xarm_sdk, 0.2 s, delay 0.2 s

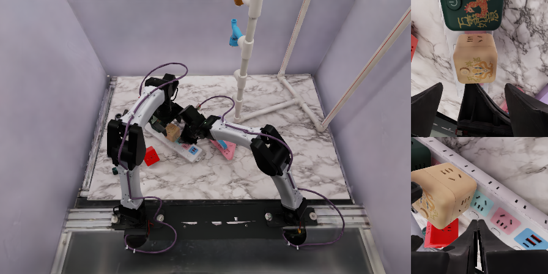R 329 138 63, 39 44 -81, -20 -82 -54, 0. L 365 182 117, 7 12 -99, 79 -61 -2, 82. Camera -168 40 952, 50 -1 -87, -1 -100 0
right.set_servo_cartesian([329.4, 138.3, 62.5, -146.0, -13.4, -22.5])
right.set_gripper_position(0)
left.set_servo_cartesian([364.9, 182.1, 116.6, -179.0, -8.0, 52.2])
left.set_gripper_position(800)

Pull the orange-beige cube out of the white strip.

right.set_servo_cartesian([329.2, 138.1, 62.4, -146.1, -13.4, -22.5])
left.set_servo_cartesian([367.1, 180.4, 120.5, -179.3, -6.6, 53.4])
left.set_gripper_position(796)
